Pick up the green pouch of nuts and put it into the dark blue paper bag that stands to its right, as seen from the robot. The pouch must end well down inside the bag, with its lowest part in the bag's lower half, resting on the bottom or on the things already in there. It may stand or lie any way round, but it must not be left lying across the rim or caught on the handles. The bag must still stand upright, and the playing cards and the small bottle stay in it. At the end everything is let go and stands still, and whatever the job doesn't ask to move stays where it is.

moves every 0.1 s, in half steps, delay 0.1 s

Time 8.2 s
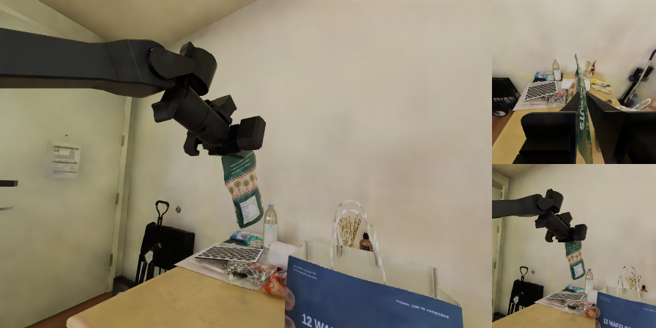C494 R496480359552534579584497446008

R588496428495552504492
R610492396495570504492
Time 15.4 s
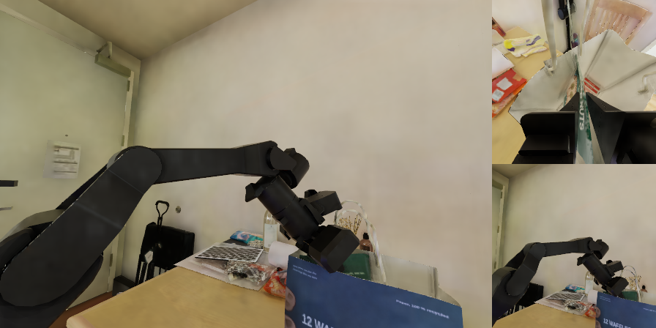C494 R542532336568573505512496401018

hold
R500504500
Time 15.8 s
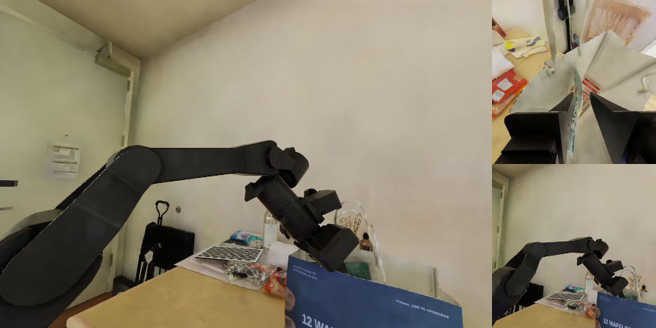C494 R541532336568573505512496401025

hold
R494492500
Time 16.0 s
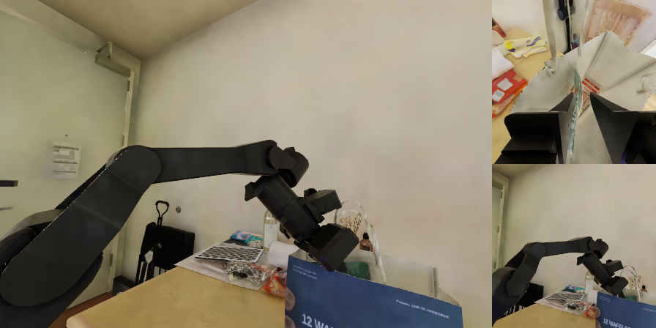C494 R541532336568573505512496401025

R487482500501498497500
R484474501
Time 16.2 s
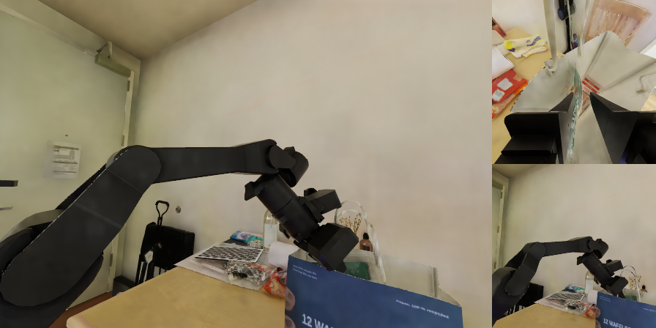C494 R541532336568573505512496401025

R485474498503496497500
R485472498
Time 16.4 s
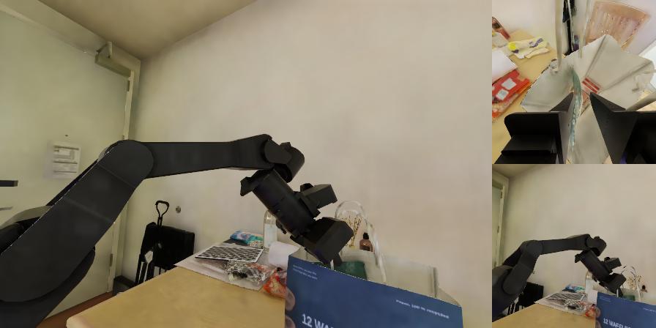C494 R539529336569572507513497401025

R484474501503498497500
R485472500503498497500
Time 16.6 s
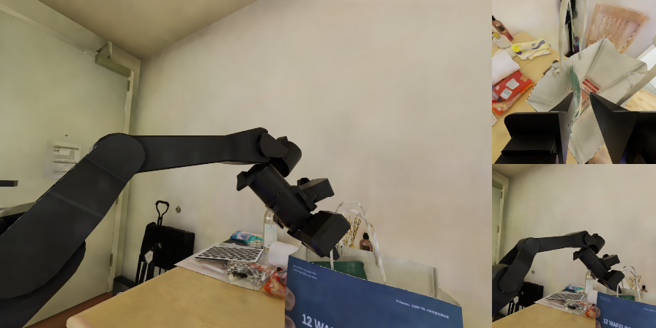C494 R538526336570571508514498401025

R485474498503498497500
R483474499503496497500
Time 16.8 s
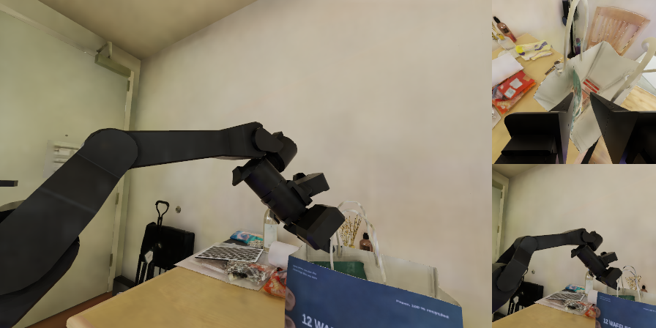C494 R536524337570571509515498401025

R482474497503496497500
R482474497503498497500
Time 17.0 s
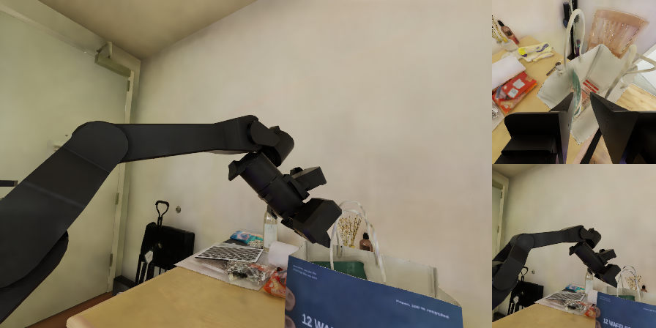C494 R535522336571570510515499401025

R482474497503498497500
R482474497503498497500
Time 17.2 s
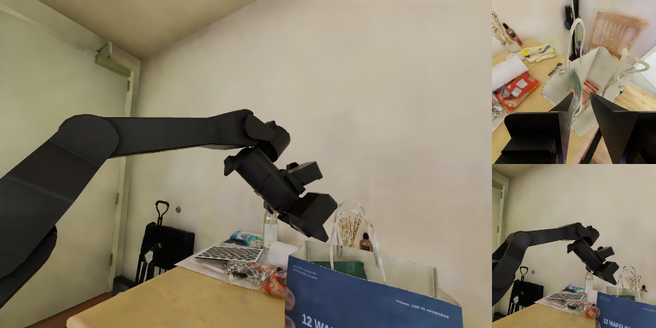C494 R533519336571569512517500401025

R482474497503498497500
R482474497503496497500
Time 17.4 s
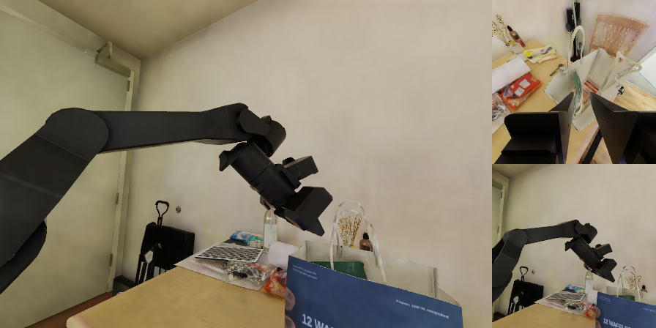C494 R531516336572568513518501402025

R482476497503496497500
R489486497
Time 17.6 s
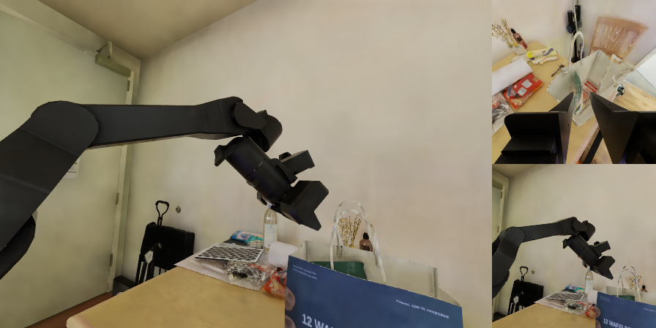C494 R530514336573567514518502402025

R497496499
hold
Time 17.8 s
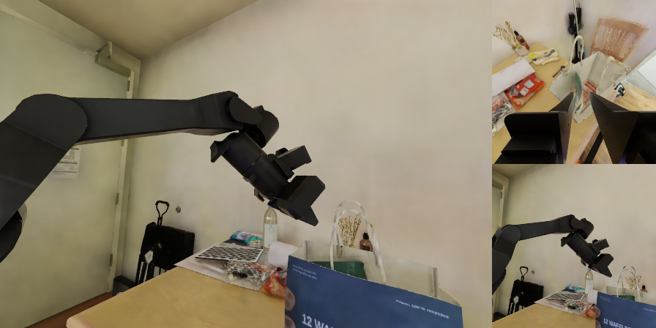C494 R529512336573566516519503402025

hold
hold
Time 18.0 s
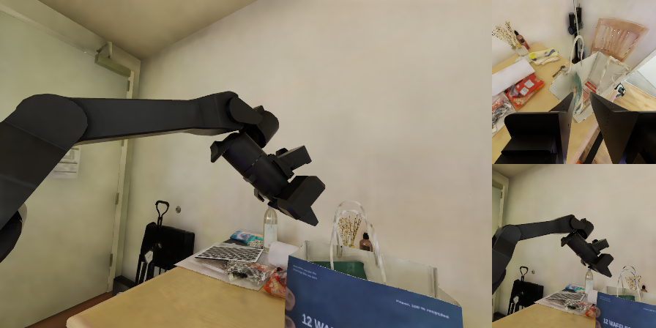C494 R529512336573566516519502402025

hold
hold
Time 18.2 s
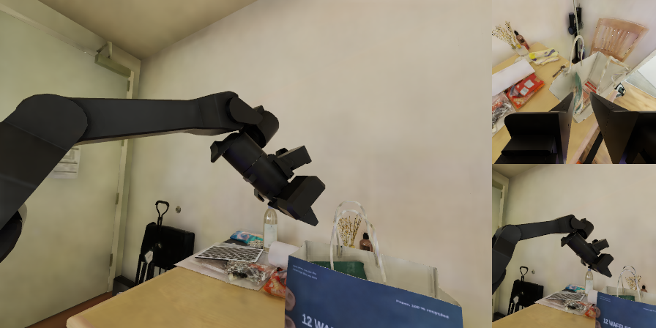C494 R529512336573566516519503402025

hold
hold
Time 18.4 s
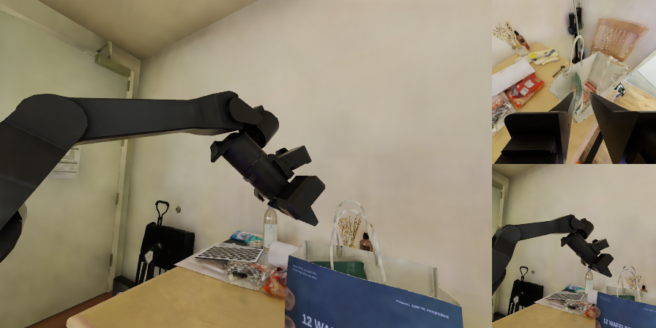C494 R529512336573566516519503402025

hold
hold
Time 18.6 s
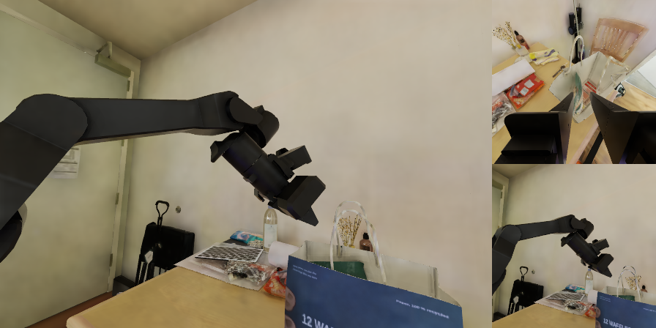C494 R529512336573566516519503402025

hold
hold
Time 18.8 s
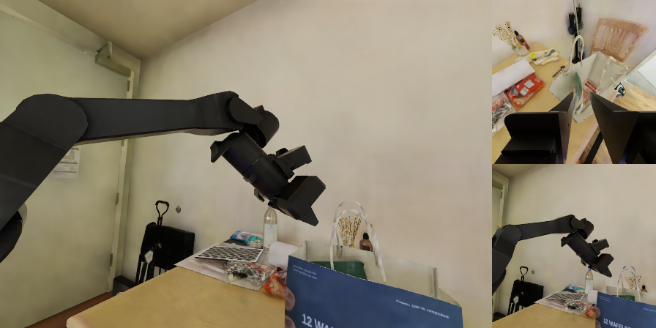C494 R529512336573566516519503402025

hold
hold
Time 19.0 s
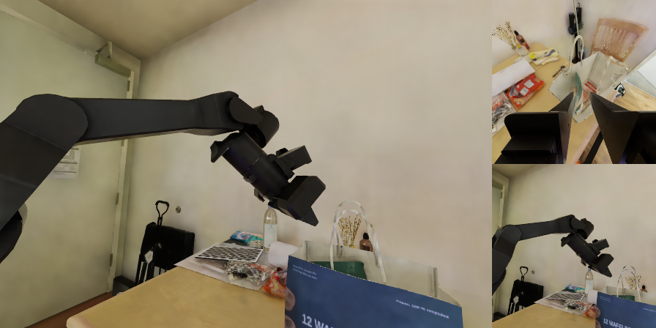C494 R529512336573566516519503402025

done
